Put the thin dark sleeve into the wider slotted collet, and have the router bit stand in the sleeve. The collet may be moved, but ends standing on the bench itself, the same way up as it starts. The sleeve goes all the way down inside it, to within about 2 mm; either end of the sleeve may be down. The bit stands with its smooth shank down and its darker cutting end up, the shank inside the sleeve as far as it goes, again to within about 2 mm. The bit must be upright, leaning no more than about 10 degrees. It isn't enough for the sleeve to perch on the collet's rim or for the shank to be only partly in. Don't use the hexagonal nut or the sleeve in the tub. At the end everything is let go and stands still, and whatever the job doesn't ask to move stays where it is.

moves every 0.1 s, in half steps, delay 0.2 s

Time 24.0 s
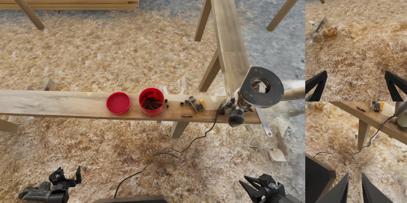C566 R574653249464575556584500555022e593637148 L380735261485556581599514508099e382707144

B518508505
B519508504
B519508505
B519508505
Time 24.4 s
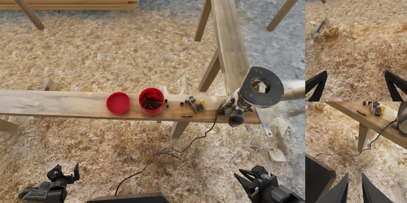C566 R571653254463575555583500556022e591637154 L377735264485556581599514509099e380707147

B519508505
B518508505
B518508505
B518508504
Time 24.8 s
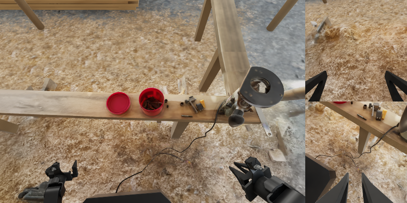C566 R568653260463575555582500557022e588637160 L373735268484556581598514510099e378707151

B518508504
B519508505
B519508505
B519508505
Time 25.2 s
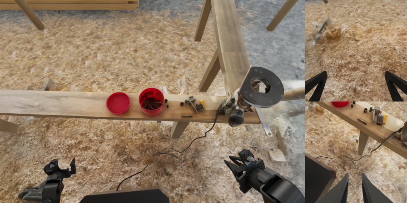C566 R565653264462575555582500557022e586637164 L370735271483556581598514510099e376707154

B519508505
B518508505
B518508505
B518508505
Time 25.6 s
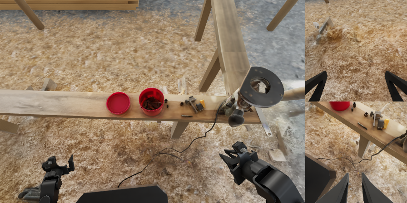C566 R561653271462575554581500558022e584637171 L366735275482556581598514511099e373707158

B518508505
B519508505
B519508505
B519508505
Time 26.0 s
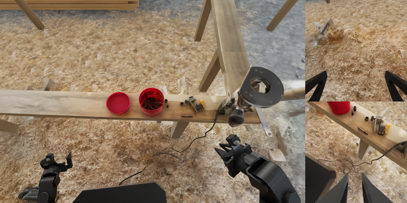C566 R558653276461575554581500559022e581637176 L363735278481556581598514512099e371707161

B519508504
B519508505
B518508505
B518508505
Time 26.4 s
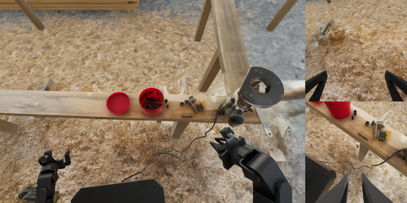C566 R554653281461575554580500560022e579637182 L360735282481556581598514513099e368707165

B518508505
B518508505
B519508505
B519508504
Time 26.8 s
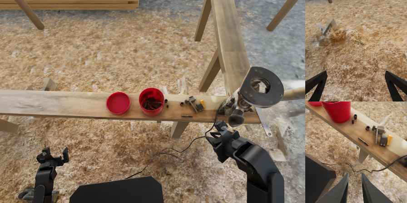C566 R551653286460575553580500560022e576637187 L356735285480556580598514514099e366707168

B519508505
B519508505
B519508505
B518508505
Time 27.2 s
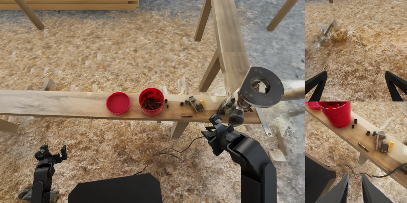C566 R547653292459575553579500561022e573637193 L352735288479556580598514515099e363707172

B518508505
B518508504
B518508504
B519508505
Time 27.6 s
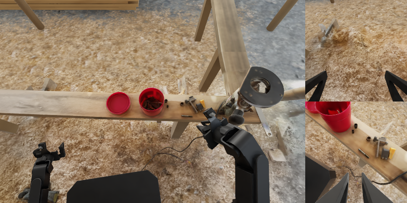C566 R544653297459575552578500562022e571637198 L349735292478556580598514516099e361707175

B519508505
B519508505
B519508505
B519508505
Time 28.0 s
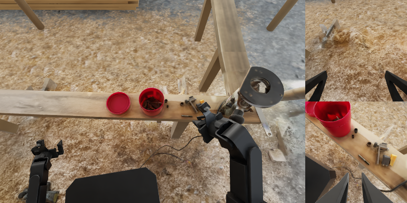C566 R541653301459575552578500563022e568637203 L346735295478556580597514517099e359707178

B519508505
B519508505
B519508505
B519508506
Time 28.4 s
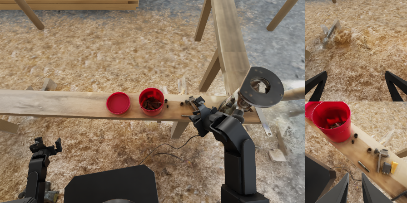C566 R536653307458575552577500563022e565637209 L342735298477556580597514518099e356707182

B519508506
B519508506
B519508505
B514506504
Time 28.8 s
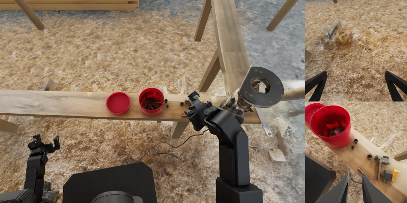C566 R533653312458575551577500564022e563637214 L338735302476556579597514519099e353707186

B510505503
B505503502
hold
hold
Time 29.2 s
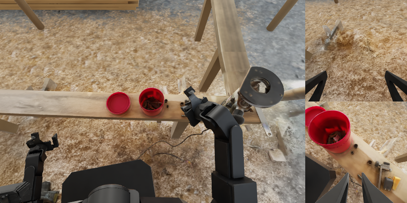C566 R530653315457575551576500564022e561637218 L336735304476556579597514519099e352707188

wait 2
R489514518498484500500
R475526534496470497500
R477540547489468494500
R481542547489468492500
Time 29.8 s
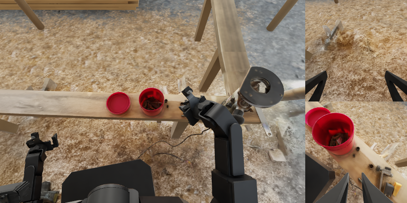C566 R526654318452574546568499574022e561631224 L336735304476556579597514519099e351707188

R485542548491470492500
R489540549494470489500
R492546545492470486500
R495552538490474486500
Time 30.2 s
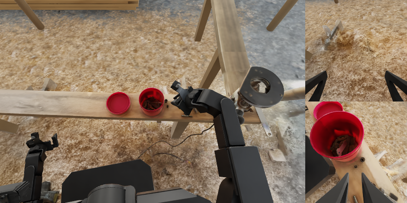C566 R519660328442575531546498589022e559611243 L336735304476556579597514519099e351707188

R504548523490484488500
R505538515493492495500
R505530515499494496500
R502530513499494494500
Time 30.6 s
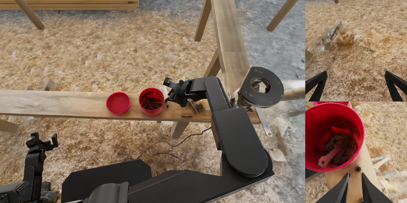C566 R516668333442579519532500595022e552596261 L335735304476556579597514520099e351707188

R498518512
R503516507
R508516503
R506518503
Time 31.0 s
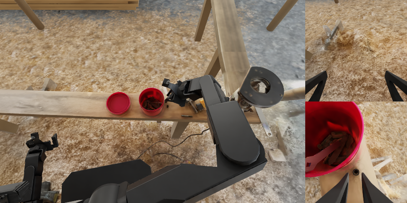C566 R515672335443580516528501596022e550596265 L335735304476556579597514520099e351707188

R506516503
R504514501
R504514503
R504510501
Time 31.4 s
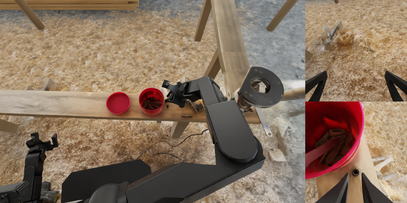C566 R515675335443580517529501596022e549597266 L335735304476556579597514520099e351707188

R504506501
R504502503
R504502503
R506504501
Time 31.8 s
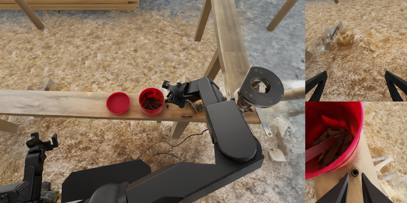C566 R515676335443580517529501596022e549597267 L335735304476556579597514520099e351707188

R504502501
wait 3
R498506502
R494514501
R494512497
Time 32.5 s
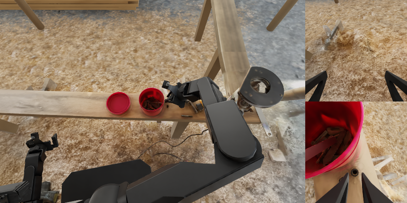C566 R515676335443581517529500596022e549597267 L335735304476556579597514520099e351707188

R495512495
R492512497
R493514495
R493512495
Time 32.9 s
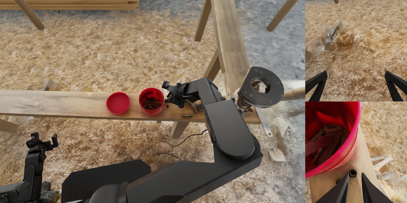C566 R515678336444581518530500595022e549598268 L335735304476556579597514520099e351707188

R493514495
R493514493
R495508495
R495504495
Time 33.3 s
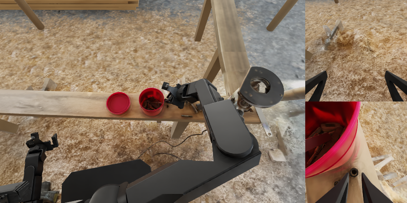C566 R515680336444581518530500595022e548598269 L335735304476556579597514520099e351707188

R494504497
R494502497
R494502497
R494500497
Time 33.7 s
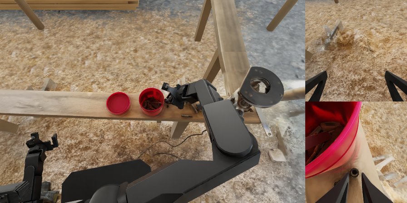C566 R515681336444581518530500596022e548598269 L335735304476556579597514520099e351707188

R494500497500496500495
R494500497500496502495
R496500497498498500490
R498502498498500500492
R500500498500500500493
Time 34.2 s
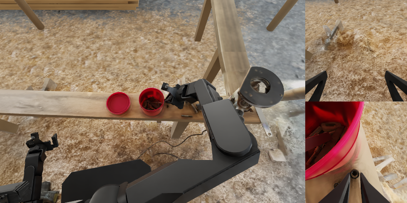C566 R515681336444581517528500596015e548598269 L335735304476556579597514520099e351707188

R500500498500500502495
R498500498500500502495
R500502498500500500505
hold
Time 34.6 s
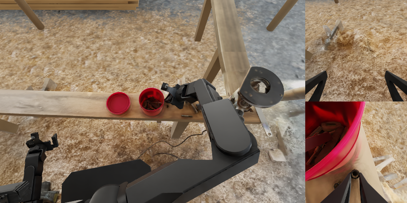C566 R514681336444581517528500596014e548598270 L335735304476556579597514520099e351707188

hold
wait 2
R502488500
R502474500
R516460499
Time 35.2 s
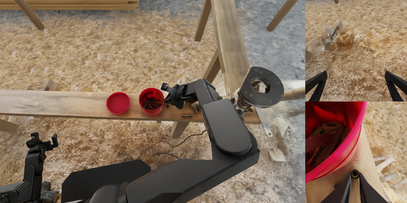C566 R514681335444581516528500596014e548598269 L335735304476556579597514520099e351707188

R532448502
R548466503504506503500
R553486508504508501500
R550496505505506497500
